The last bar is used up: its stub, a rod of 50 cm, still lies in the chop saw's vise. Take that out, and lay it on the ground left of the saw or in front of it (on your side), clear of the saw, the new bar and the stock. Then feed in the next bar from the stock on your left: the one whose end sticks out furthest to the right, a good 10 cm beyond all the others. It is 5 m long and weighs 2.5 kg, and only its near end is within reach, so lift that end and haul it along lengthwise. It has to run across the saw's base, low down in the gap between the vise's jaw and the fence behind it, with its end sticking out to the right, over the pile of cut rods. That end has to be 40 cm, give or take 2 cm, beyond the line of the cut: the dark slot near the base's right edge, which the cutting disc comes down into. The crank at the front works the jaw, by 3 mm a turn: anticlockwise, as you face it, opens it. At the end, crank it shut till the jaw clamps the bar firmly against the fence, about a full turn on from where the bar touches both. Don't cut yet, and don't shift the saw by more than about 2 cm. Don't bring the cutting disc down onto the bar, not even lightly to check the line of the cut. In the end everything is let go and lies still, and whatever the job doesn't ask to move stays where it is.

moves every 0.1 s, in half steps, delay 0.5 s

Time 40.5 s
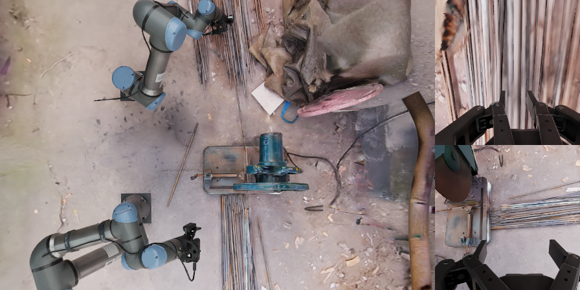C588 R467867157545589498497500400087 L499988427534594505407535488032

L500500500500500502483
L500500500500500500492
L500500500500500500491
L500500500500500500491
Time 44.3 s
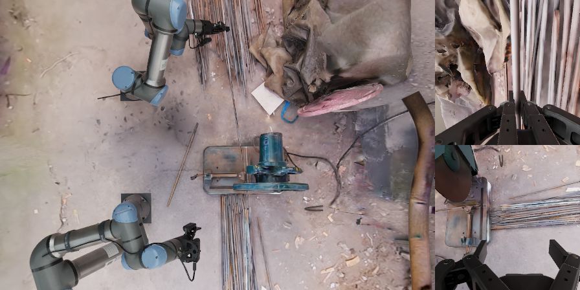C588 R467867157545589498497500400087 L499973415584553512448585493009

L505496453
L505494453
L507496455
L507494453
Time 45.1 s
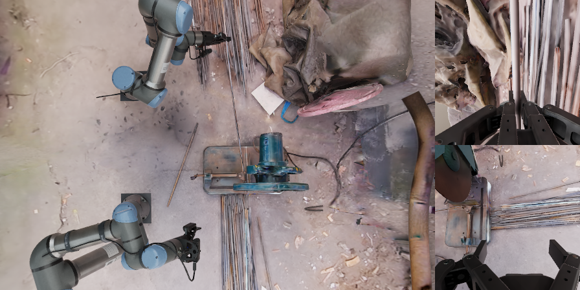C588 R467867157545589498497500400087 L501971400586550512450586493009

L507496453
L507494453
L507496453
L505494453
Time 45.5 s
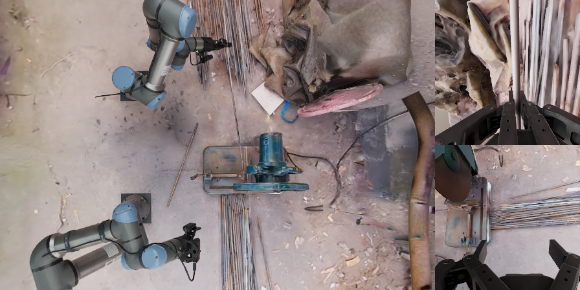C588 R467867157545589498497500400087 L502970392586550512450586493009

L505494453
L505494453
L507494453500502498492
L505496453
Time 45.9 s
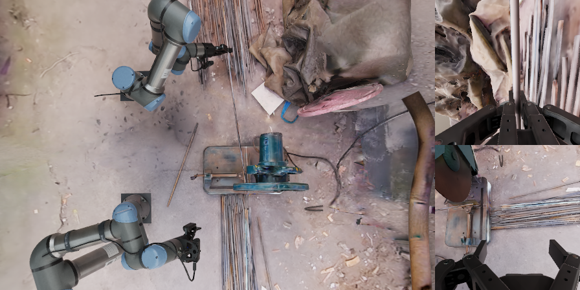C588 R467867157545589498497500400087 L503970384586550512451587493009

L505494453
L505496453
L507494455
L507494453502500498492
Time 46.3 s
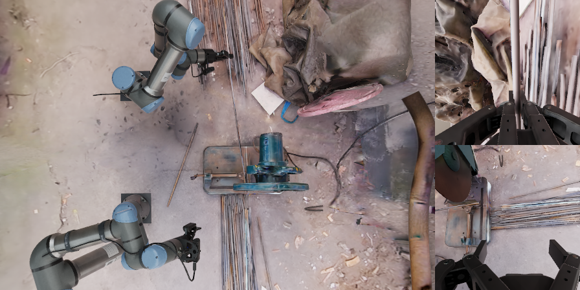C588 R467867157545589498497500400087 L504970377586550512451587493009

L505494453
L505494453
L505494453
L505494453
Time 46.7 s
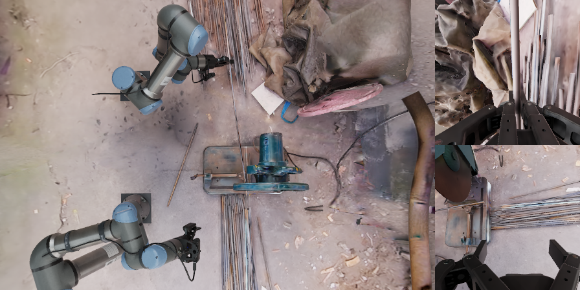C588 R467867157545589498497500400087 L505969369586550511451587493009

L505492453
L505492455
L507492455
L507490455
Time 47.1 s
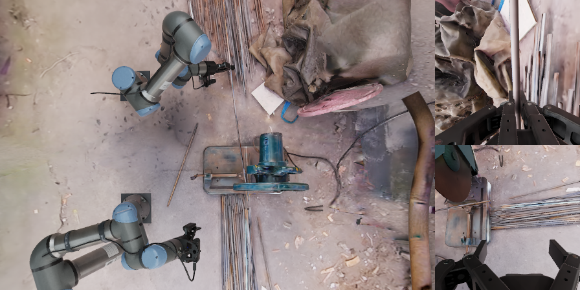C588 R467867157545589498497500400087 L506969361586549512451587494009

L507490455
L507492455500500496492
L509492455
L507492455
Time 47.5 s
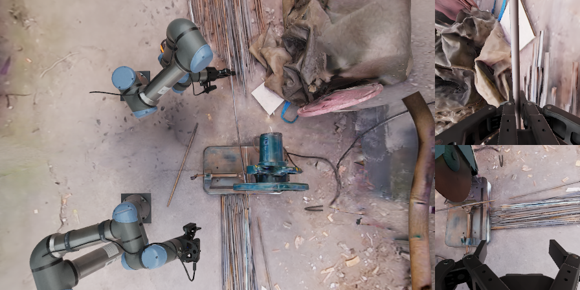C588 R467867157545589498497500400087 L507969353586550512451587493009

L507492453
L507492455
L507490453
L507492455
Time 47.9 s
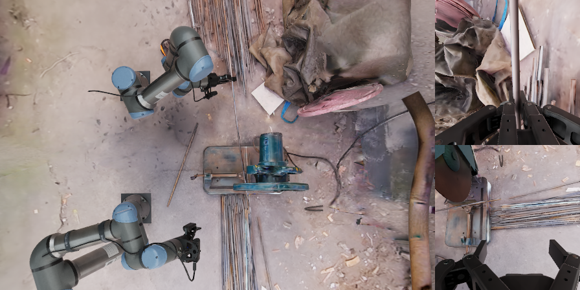C588 R467867157545589498497500400087 L508968345586549512451587493009

L507490455
L507492455
L507490455
L507492455
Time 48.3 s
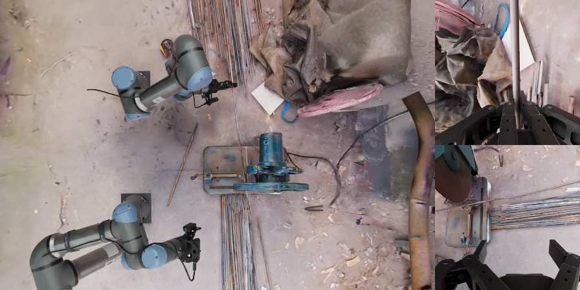C588 R467867157545589498497500400087 L509968337586549512452587493009

L507490455
L507492455502502496492
L509490453
L507492455
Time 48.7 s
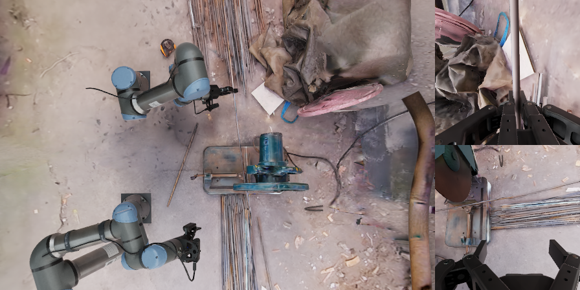C588 R467867157545589498497500400087 L510968329586549512452587493009

L507492455
L508490457
L508490463
L505492469
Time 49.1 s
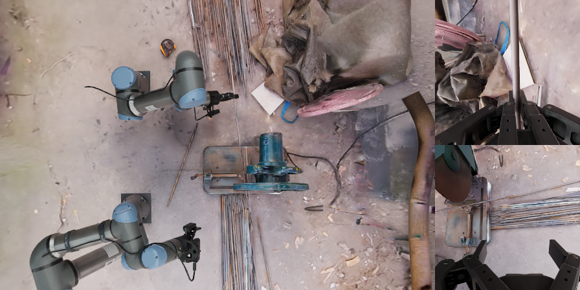C588 R467867157545589498497500400087 L511967322587548512452588494009

L505492475
L504492477
L505492485
L503492494
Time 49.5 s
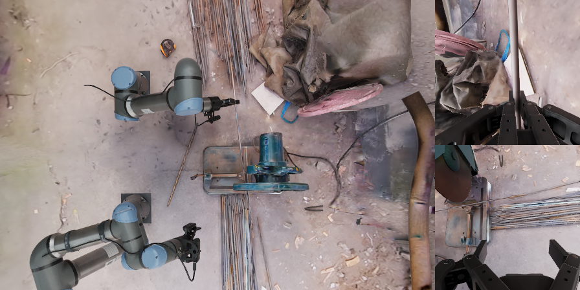C588 R467867157545589498497500400087 L512967314587548512452588494009

L504492498
L502492498
L502492498
L502492498
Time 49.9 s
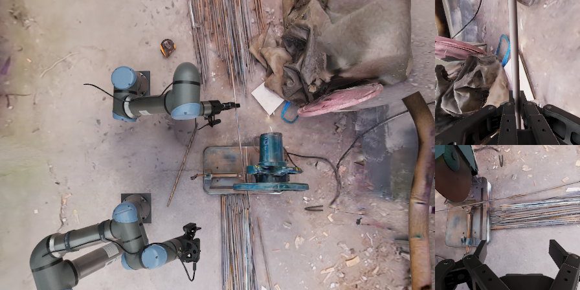C588 R467867157545589498497500400087 L512967310587548512452588494009

L502492498
L502494498
L502494498
L502494498
L502494498
L502494498
L502494498
L501494494
L503494490
L506494479
L507494473
L508494463
L510496459
L511496455498500500492
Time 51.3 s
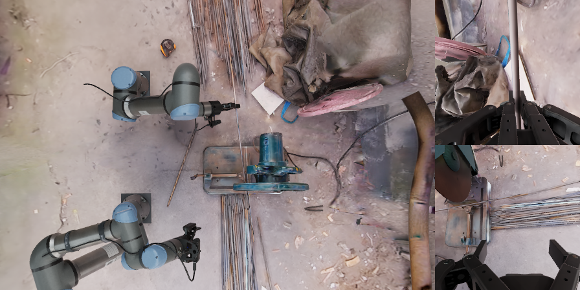C588 R467867157545589498497500400087 L512967309587548512453588494009

L511496455
L510494457
L509494455
L509494455500500500492
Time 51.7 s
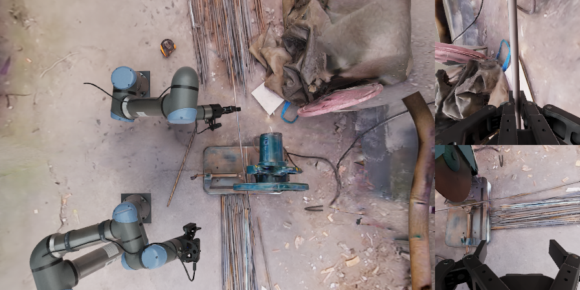C588 R467867157545589498497500400087 L513967304587548512453588494009

L511494455
L512494457
L511494455498500500492
L509494455
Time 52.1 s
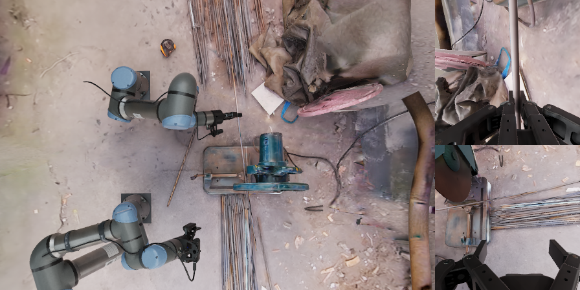C588 R467867157545589498497500400087 L515967296587548512452588494009

L509494455
L510494459500500500492
L510496461
L507498471500500504492
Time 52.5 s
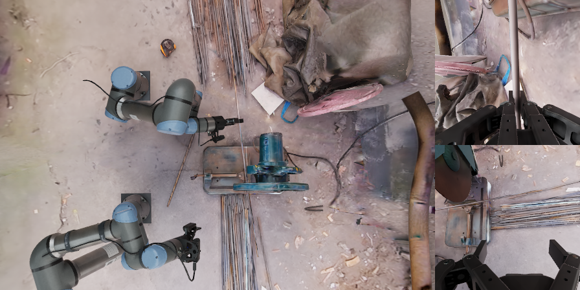C588 R467867157545589498497500400087 L517967289586549512451587494009

L506498477499500506492
L501500488497500510492
L501500492497500512492
L498504496496500519492
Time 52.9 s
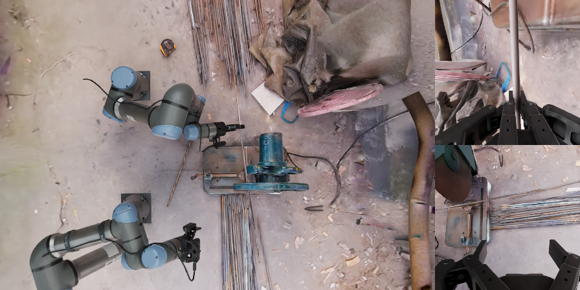C588 R467867157545589498497500400087 L518967281586550512451587493009

L498508500497500524492
L496510500495500529492
L496510500495500529492
L496512500495500529492
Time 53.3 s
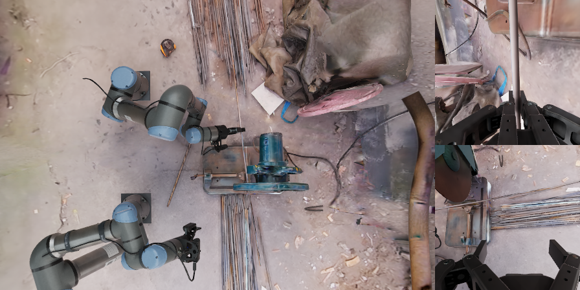C588 R467867157545589498497500400087 L519968277583554511446584493009

L498510502495500529492
L498510502497500528492
L498508502497498528492
L498510500497498528492
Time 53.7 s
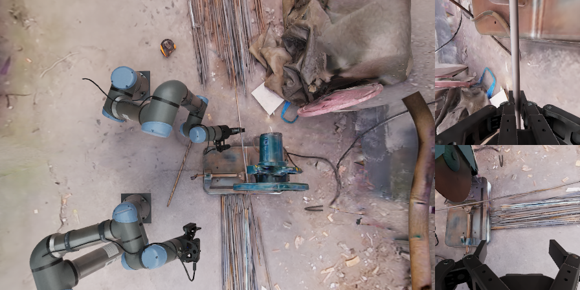C588 R467867157545589498497500400087 L518970277573567510433574492009

L498510500495500529492
L498510500495500529492
L498510500495500529492
L498508500497498528492
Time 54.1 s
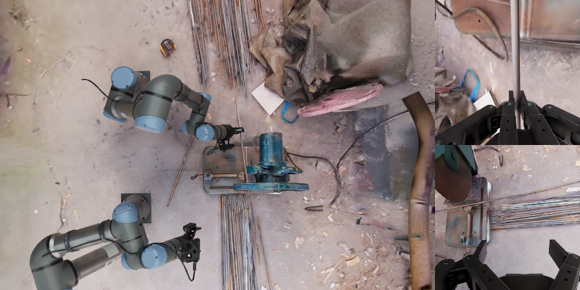C588 R467867157545589498497500400087 L516973277559580508421560490009

L498508500497500526492
L500506502496500521492
L500504502496500517492
L500502502497500510491
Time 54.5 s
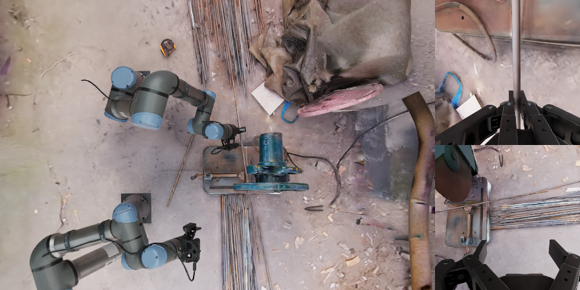C588 R467867157545589498497500400087 L515976277543590506411544489009

L502500502499500508491
hold
L504496502
L502496502500500498523
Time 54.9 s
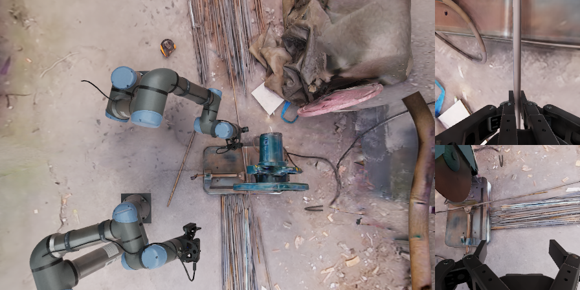C588 R467867157545589498497500400087 L515978276528596504405529488009

L502496502500500498523
L502496502500500498523
L500500502500498502514
hold
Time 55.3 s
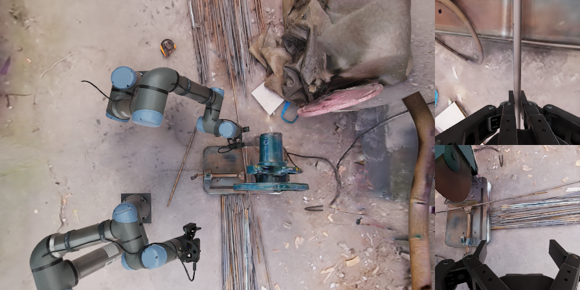C588 R467867157545589498497500400087 L514979276523597503404524488009

hold
hold
hold
hold
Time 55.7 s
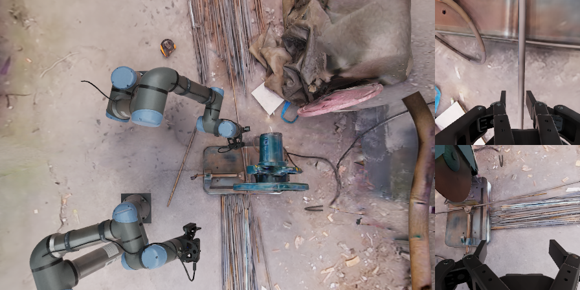C588 R467867157545589498497500400087 L515978277525597503404525488031

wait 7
L498488498
L494476499
L486444497500502498500
L477422494
L450416481499502488468
L427426472496502482468
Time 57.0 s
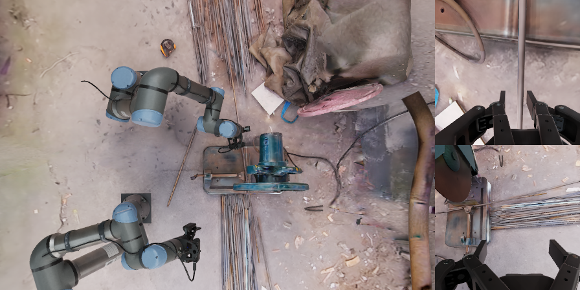C588 R467867157545589498497500400087 L515978277523597503404524487032

L397442457493502473468
L386450450493504469484
L373458443490504463500
L373458443490504463500
